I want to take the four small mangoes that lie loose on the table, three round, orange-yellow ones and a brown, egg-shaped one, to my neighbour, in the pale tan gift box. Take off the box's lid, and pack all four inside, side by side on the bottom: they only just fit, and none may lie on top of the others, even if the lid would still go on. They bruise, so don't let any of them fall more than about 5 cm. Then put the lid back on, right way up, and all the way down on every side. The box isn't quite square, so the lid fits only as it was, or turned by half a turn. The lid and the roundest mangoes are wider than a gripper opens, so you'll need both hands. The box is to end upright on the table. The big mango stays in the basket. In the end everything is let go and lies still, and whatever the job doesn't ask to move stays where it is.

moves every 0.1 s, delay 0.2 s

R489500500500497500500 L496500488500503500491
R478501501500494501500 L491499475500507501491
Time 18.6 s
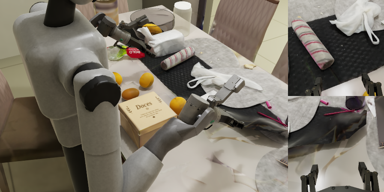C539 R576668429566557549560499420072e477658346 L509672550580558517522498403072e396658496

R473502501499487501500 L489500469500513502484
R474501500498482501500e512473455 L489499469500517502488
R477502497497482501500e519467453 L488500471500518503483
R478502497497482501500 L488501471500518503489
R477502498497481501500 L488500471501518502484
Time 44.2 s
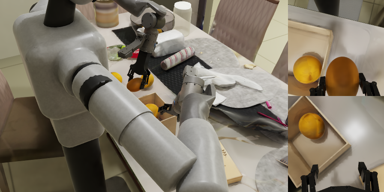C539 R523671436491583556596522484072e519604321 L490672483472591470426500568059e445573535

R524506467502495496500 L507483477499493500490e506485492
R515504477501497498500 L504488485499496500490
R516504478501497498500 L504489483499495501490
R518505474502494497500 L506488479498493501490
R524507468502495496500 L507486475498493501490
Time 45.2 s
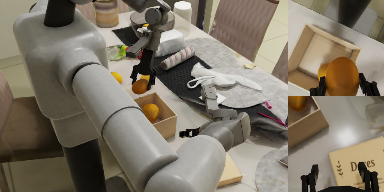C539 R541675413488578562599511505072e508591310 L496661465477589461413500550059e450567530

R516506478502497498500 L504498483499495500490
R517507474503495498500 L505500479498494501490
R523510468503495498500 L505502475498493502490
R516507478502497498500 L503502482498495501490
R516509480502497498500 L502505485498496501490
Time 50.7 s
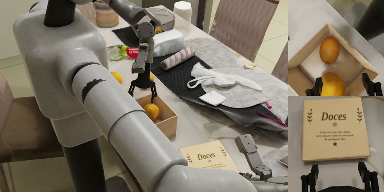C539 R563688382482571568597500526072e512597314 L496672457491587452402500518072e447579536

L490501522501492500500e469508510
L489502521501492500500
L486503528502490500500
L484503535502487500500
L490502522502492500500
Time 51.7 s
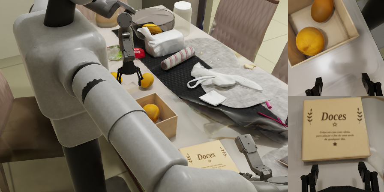C539 R563688382482571568597500526072e512597314 L484674485508590458402500482072e410585543

L486505528502489501500
L484506534502486501500
L490503520501491500500
L490503521501491500500
L487504528502489501500
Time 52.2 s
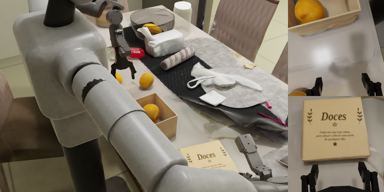C539 R563688382482571568597500526072e512597314 L477676498514591461406499465072e393591540

L484506534502487501500
L491504522501492500500
L491504522501491500500
L487505528501489501500
L484506534502486501500
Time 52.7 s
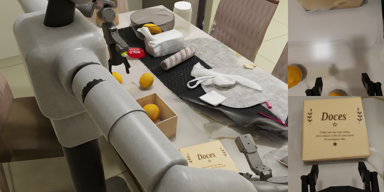C539 R563688382482571568597500526072e512597314 L472678510519592466413500450072e382595535

L490503522501491500500
L489504521501492501500e490497493
L487505526501490501500e490495493
L485506526500489502500
L488505521500491501500
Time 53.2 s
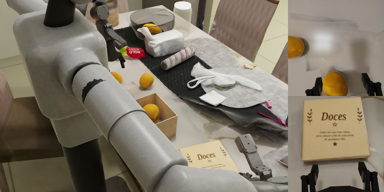C539 R563688382482571568597500526072e512597314 L466680523524593473423501436072e374598530

L494503511500495501500
L494503509500497501500
L494503510500497500500
L493503511
L494502510500498500500
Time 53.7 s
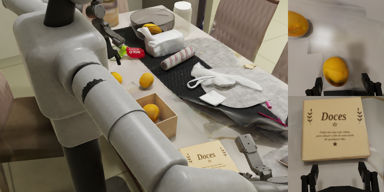C539 R563688382482571568597500526072e512597314 L462682531525594476430500428072e371597527

L495502509
L495502508500498501500e500494500
L495503507e500494500
L496503505500498501500
L497502504
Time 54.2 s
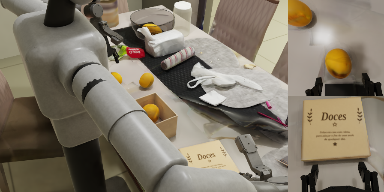C539 R563688382482571568597500526072e512597314 L460683535525594477433500426072e370597526

L498500502
hold
hold
hold
hold
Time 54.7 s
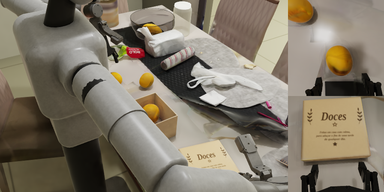C539 R563688382482571568597500526072e512597314 L459683537525594478433500425072e370596526

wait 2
L499505500498497497500
L499509499496494494500
L498513500494491494500
L498513500494490493500
L500518498495491494500
L504523496495492495500
L508524494497496497500
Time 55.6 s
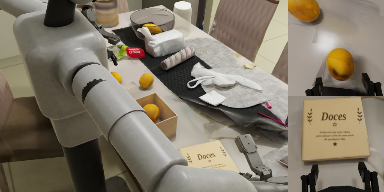C539 R563688382482571568597500526072e512597314 L459688537538589474443500418072e367597524

L510523494
L509517493e517492515
L507513495e515492513
L502508497500501501471
L500503499500500501471
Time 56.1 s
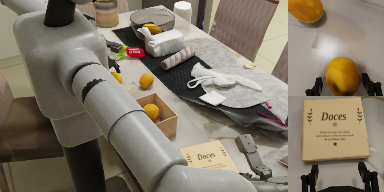C539 R563688382482571568597500526072e512597314 L463698534543586474448500415072e371596527

L500501500500500500481
L500501500500500500481
L500501500500500500482
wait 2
L504490497499500501490
L507479494498499502490
L519467486497498503490
L526462479496498504490
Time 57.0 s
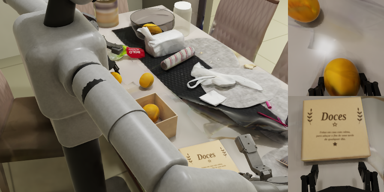C539 R563688382482571568597500526072e512597314 L463698533540587473448497415063e373595529

L533463471497500505490
L535466468497499507490
L532472469499500506490
L528478474501501504490
L524482475501500504490
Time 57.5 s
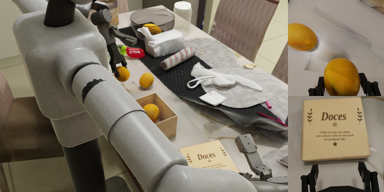C539 R563688382482571568597500526072e512597314 L475682520531590469453486413063e380595534

L523483474502500504490
L522483472503500504490
L521484472503501504490
L521485472504501502490
L521486471504501501490e535500507
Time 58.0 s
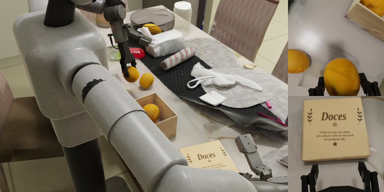C539 R563688382482571568597500526072e512597314 L485674507523593471457483411063e396592541

L518487469504501501490e537500506
L517489468504501500490
L516489468505501499490
L516488469506500499490
L517488468506500497490
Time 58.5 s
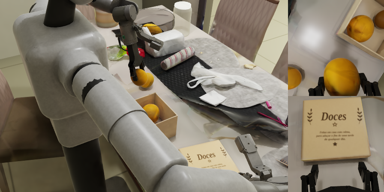C539 R563688382482571568597500526072e512597314 L494669494521595477458488410063e412590544

L516489467505501496490e540474492
L514490467505501496490e539472489
L514490469505500494490
L513492467504500493490
L512493466504500494490
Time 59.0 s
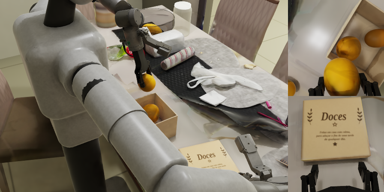C539 R563688382482571568597500526072e512597314 L502664476526596487460498409063e434581541

L512496466503499494490
L512498469502499493490
L509501473501500494490
L506502477501500496490
L503501486
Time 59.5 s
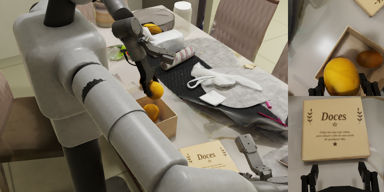C539 R563688382482571568597500526072e512597314 L508662461537593493462508408063e451576533

L503503491500500499490
L504506493500500498490
L503507493e509512497
L503506494500500498490e507512498
L504505494
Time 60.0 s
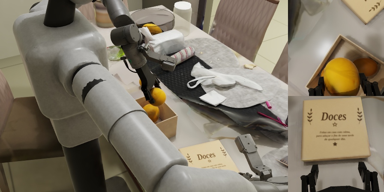C539 R563688382482571568597500526072e512597314 L510664455540591493463509408063e458577529

L504504494500500498490
L504504495
L504504495501500498490
L503502498
L502500499
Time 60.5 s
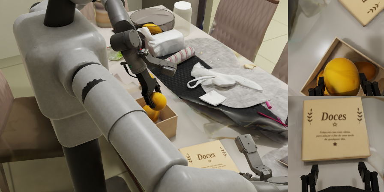C539 R563688382482571568597500526072e512597314 L511667452541591493464510407063e461581528

L502499500
L502498500
L502498500
L502498500
L502499500
L502499500
hold
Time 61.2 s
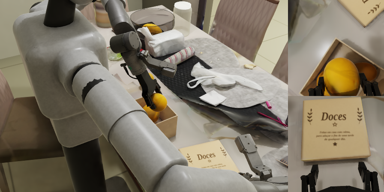C539 R563688382482571568597500526072e512597314 L511668452542590494464511407063e462582527

hold
L504513499
L507527499500499499490
L504538498
L503540498
L502530498e505523497
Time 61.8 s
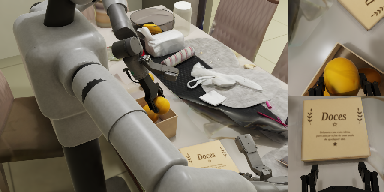C539 R563688382482571568597500526072e512597314 L514672452545589494464512407063e464584526

L501529499e504524497
L503533498
L502534498
L502531498
L501523499
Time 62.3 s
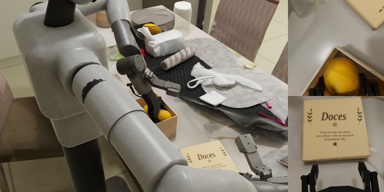C539 R563688382482571568597500526072e512597314 L516689451544589494465512407063e468596524

L499517500
L499509500500500501514
L499504500500500501511e498506501
L499502500500500501509e498505502
L500502501
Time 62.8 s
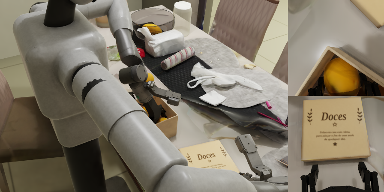C539 R563688382482571568597500526072e512597314 L517697450544590494465511407063e469601522

hold
hold
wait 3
L493491502
L486481503
L485466501
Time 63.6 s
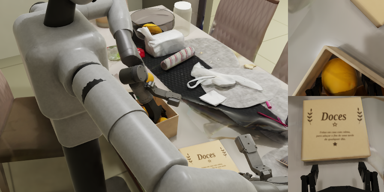C539 R563688382482571568597500526072e512597314 L517697450543590494465511407072e468602522

L488457500
L495448505499502499500
L497446510499503499500
L499463520499510500500
L499483526499517501500e457492527
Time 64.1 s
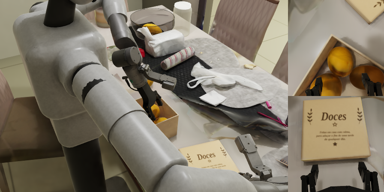C539 R563688382482571568597500526072e512597314 L512682452543590494464511407072e464593527

L498495532500518501500e455503525
L497499528500517502500
L496502527500517502500
L498501528500518502500
L497503529500518502500
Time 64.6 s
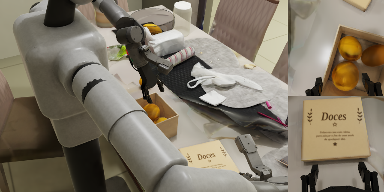C539 R563688382482571568597500526072e512597314 L511672465537591480436509423072e444587539

L498502530500517502500
L497503529500517502500
L499502529500518501500
L498503528501518501500
L498503529501518502500
